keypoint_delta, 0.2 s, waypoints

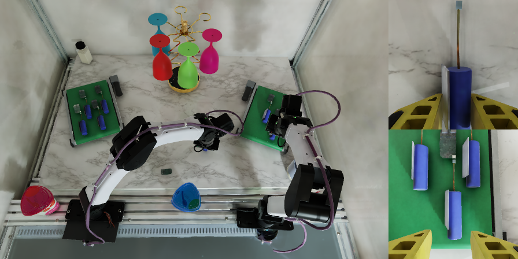R 350 836 486, 17 87 47, 92 4 -40, 34. L 78 930 461, 8 96 28, 97 -1 -24, 22. Camera 946, 3 87 49, 100 -3 0

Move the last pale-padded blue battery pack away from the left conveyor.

R500500500504501498496500501 L506502502475499514518498503
